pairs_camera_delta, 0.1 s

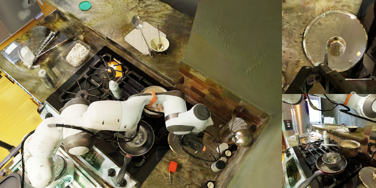R 237 218 1178, 1 44 90, -91 -37 18, 64. Camera 1297, -1 -45 -89

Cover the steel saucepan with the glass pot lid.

position x=+9 y=-7 z=+8 rotation rx=-1.0 ry=+0.5 rz=+0.8 grip=-1
